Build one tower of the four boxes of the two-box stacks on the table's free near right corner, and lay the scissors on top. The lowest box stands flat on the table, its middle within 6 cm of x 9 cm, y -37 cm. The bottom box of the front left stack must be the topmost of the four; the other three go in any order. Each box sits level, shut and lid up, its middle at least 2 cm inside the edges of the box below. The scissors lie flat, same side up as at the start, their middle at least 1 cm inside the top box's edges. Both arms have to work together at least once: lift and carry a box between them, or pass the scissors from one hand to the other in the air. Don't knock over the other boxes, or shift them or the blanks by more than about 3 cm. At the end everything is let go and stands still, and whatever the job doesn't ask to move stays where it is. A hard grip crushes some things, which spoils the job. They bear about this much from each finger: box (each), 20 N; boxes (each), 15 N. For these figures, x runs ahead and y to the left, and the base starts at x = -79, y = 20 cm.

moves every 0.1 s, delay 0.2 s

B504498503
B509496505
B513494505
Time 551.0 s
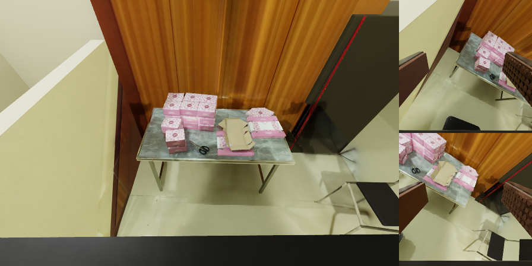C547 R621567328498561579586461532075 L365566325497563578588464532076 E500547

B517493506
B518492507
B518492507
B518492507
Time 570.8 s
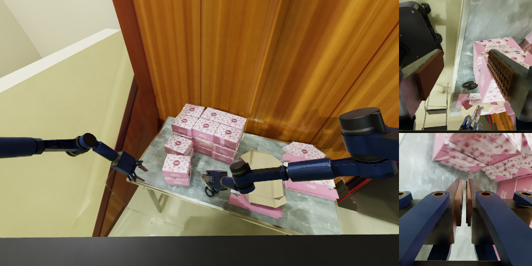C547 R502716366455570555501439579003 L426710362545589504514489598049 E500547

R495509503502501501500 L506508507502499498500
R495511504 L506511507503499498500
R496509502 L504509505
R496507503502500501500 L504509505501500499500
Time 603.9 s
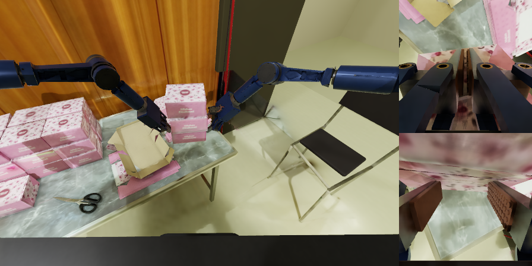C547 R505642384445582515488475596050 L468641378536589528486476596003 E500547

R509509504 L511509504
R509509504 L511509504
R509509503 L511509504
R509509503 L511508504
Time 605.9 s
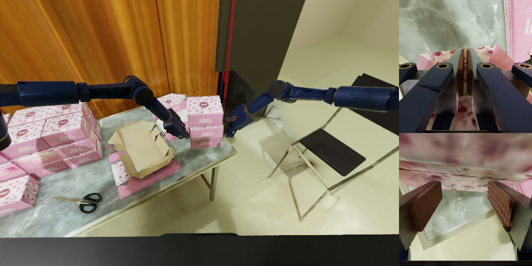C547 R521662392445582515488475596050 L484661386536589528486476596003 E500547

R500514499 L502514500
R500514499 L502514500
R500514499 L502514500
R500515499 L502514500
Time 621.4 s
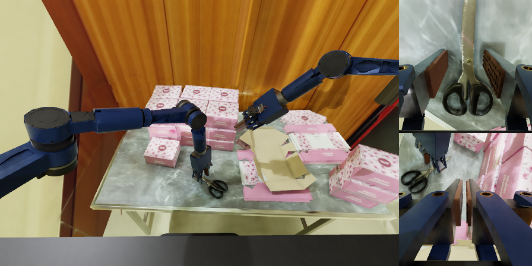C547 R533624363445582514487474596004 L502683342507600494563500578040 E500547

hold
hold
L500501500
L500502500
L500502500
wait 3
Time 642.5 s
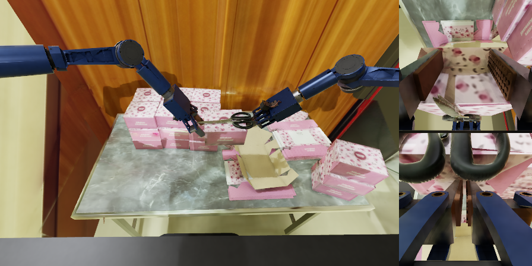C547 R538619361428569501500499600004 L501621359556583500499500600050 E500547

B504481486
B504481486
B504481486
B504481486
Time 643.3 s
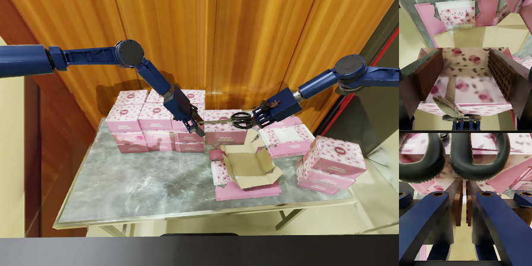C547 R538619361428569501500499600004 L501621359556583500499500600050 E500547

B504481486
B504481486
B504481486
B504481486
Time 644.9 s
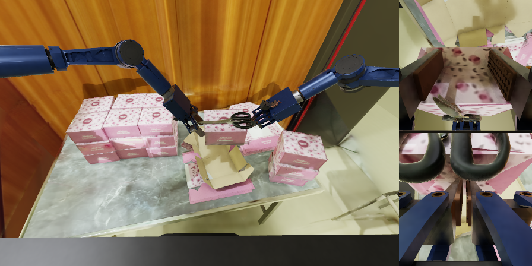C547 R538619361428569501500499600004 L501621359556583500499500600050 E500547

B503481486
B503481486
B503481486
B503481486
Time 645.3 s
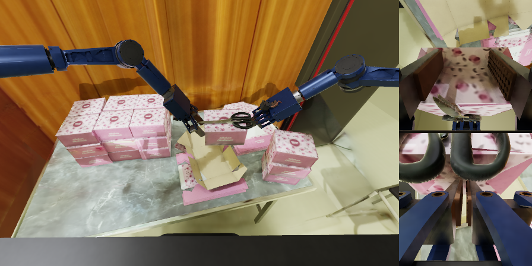C547 R538619361428569501500499600004 L501621359556583500499500600050 E500547

B503481486
B503481486
B503481487
B503481486
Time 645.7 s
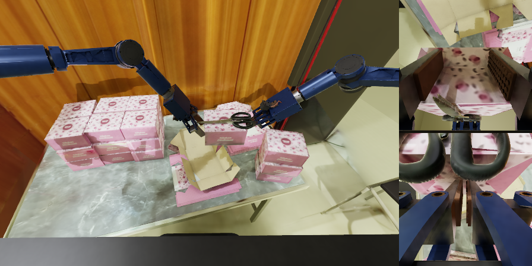C547 R538619361428569501500499600004 L501621359556583500499500600050 E500547

B503481486
B502481486
B502481486
B502480486
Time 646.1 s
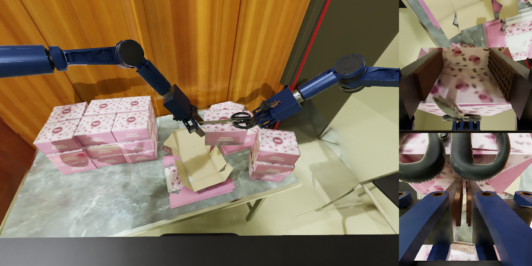C547 R538619361428569501500499600004 L501621359556583500499500600050 E500547

B503480486
B503480486
B503481487
B503481487
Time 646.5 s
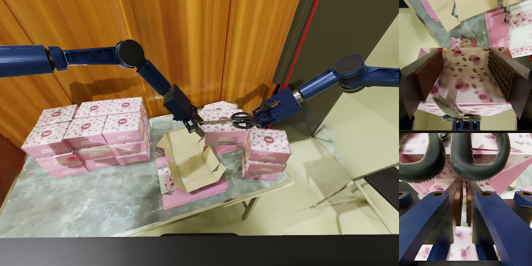C547 R538619361428569501500499600004 L501621359556583500499500600050 E500547

B503481487
B503481486
B503481486
B503481486
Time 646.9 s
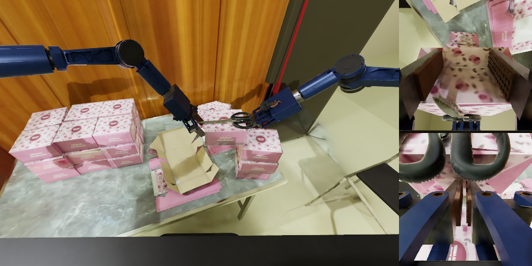C547 R538619361428569501500499600004 L501621359556583500499500600050 E500547

B502481486
B502481486
B502481486
B503481486
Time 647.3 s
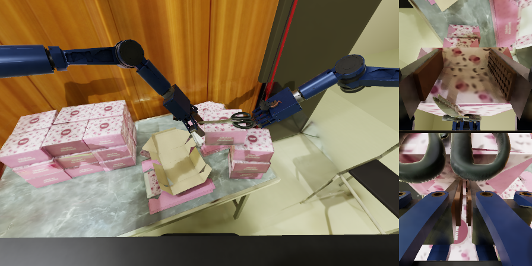C547 R538619361428569501500499600004 L501621359556583500499500600050 E500547

B503481486
B503481486
B503481486
B503481487
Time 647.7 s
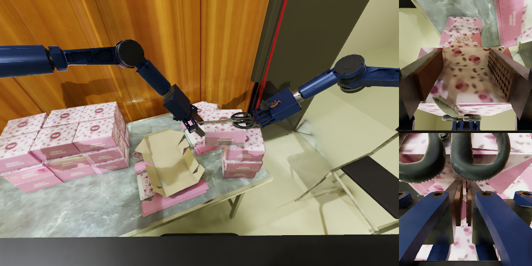C547 R538619361428569501500499600004 L501621359556583500499500600050 E500547

B503480487
B503480486
B503480486
B503481486
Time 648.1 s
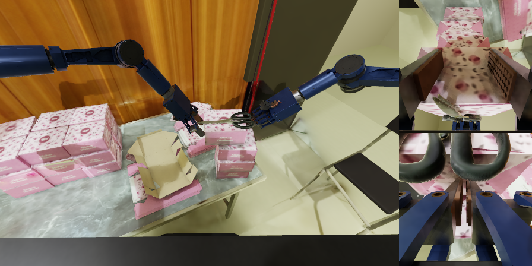C547 R538619361428569501500499600004 L501621359556583500499500600050 E500547

B503481486
B503481486
B502486490
B501491494
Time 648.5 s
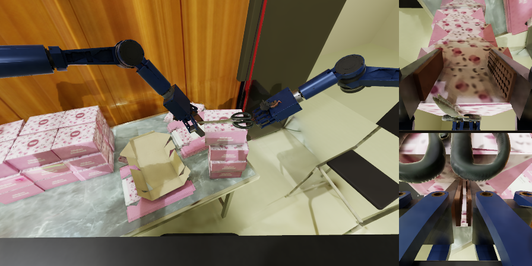C547 R538619361428569501500499600004 L501621359556583500499500600050 E500547

hold
hold
hold
hold
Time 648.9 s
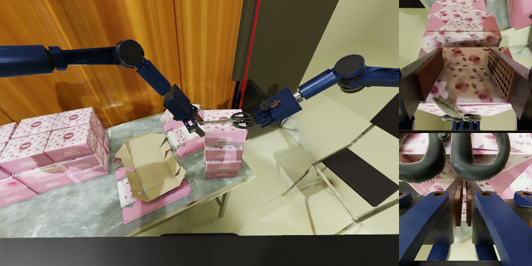C547 R538619361428569501500499600004 L501621359556583500499500600050 E500547

hold
R501506499 L502505499
R502511499 L504511500
R502510499 L504510500
R501509499 L502509499
R500510499 L500510499
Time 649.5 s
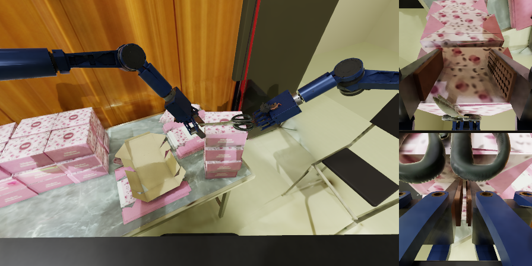C547 R539622361428570501500499600004 L502624359555583500499500600050 E500547

R502506499 L497506500
R505501500 L495501500
R508499500 L492499500
R511498500 L490498500
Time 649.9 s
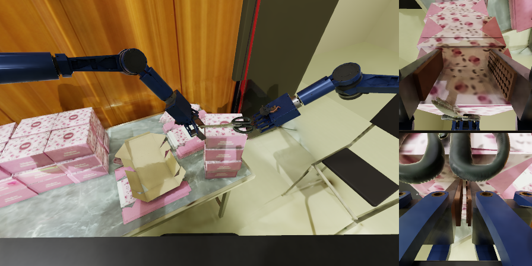C547 R540624360428569500500499600004 L501626359556583500499500600050 E500547

R513493497 L487493498
R514489494 L486489494
R524481490500500499540 L477480489
R533473486500500499540 L468473485
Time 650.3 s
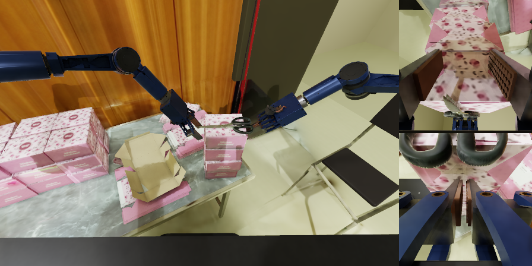C547 R545622358428569500500500600004 L497624358556583500499500600050 E500547

R531474488500500500540 L469474488
R526478490500500500540 L474477490
R515488495501501500529 L486488495
R504497500501501500516 L496497500
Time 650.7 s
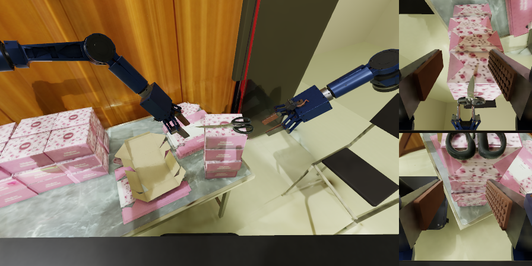C547 R557611352428570499499501600059 L485613351556583500499501600050 E500547

hold
hold
hold
hold
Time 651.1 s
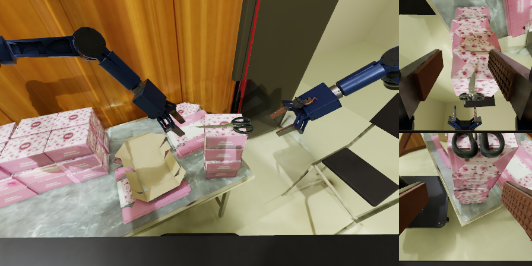C547 R559610352428570500500500600074 L483612352556583501499500600050 E500547

hold
hold
hold
hold
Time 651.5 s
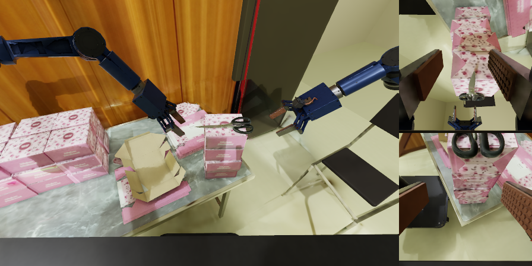C547 R559610352428570500500500600074 L483612352556583501499500600050 E500547

hold
hold
hold
hold
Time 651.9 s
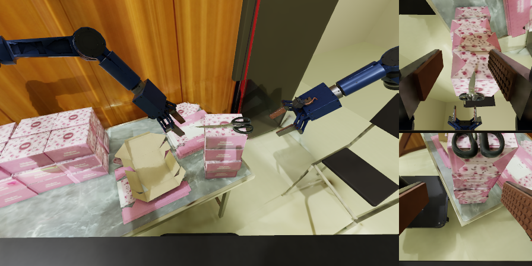C547 R559610352428570500500500600074 L483612352556583501499500600050 E500547

hold
hold
hold
hold
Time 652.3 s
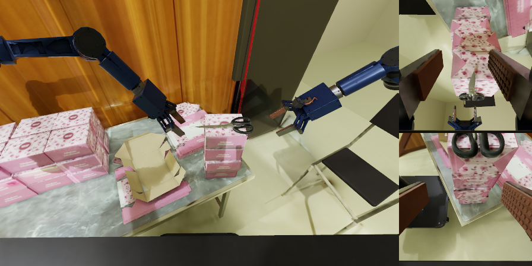C547 R559610352428570500500500600074 L483612352556583501499500600050 E500547

done
